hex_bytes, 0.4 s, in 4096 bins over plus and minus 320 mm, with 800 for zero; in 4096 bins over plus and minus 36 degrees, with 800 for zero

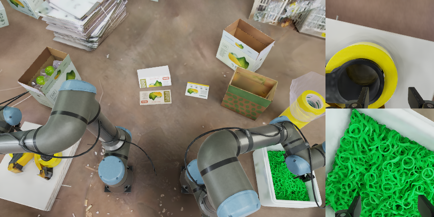R 600 1104 249, -1 100 0, 44 0 -90, 78. L -747 1107 417, 0 100 0, 2 0 100, 54. Camera 1269, -1 89 46, 100 1 0

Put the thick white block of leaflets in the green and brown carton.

7FF8007E18027F5802003800800800800800800632
